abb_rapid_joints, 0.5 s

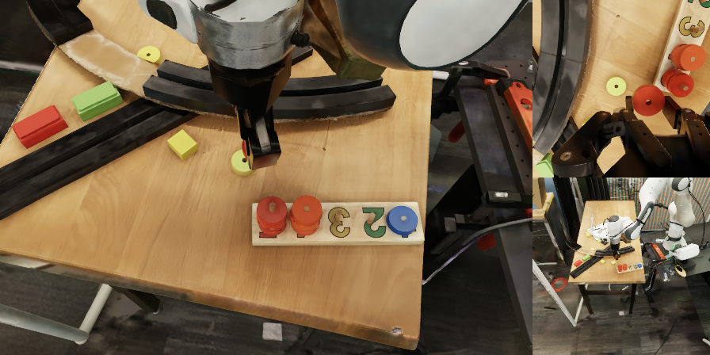R joints 8 14 4 -127 1 142 -3, 535 123 107, -2 3 -100, -24 97 3, 36. Camera 519 388 544, 0 -46 -89, -100 -1 0
MoveAbsJ [8.3,14.4,4.1,-127.2,1.0,141.9,-2.6], vmax, fine, tool0;
g_MoveTo 36.2;

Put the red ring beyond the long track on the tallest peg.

MoveAbsJ [14.1,13.7,4.1,-129.7,-1.9,144.7,14.3], vmax, fine, tool0;
g_MoveTo 20.1;
